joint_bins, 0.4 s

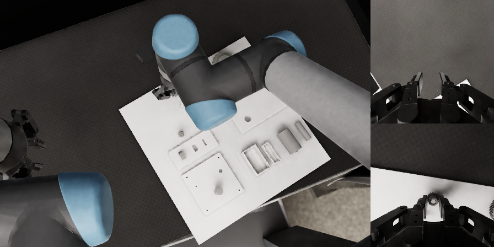R joints -171 -62 104 -133 -90 -13, 566 -21 39, 2 0 -100, 38 -93 1, 20. L joints -193 -93 111 -108 -90 -81, 469 280 224, 0 0 -100, 93 -37 0, 28. Camera 317 44 833, 19 -7 -98, -32 -95 0

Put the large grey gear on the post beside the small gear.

124 121 125 139 128 124 139 128 128 128 128 128 128 83
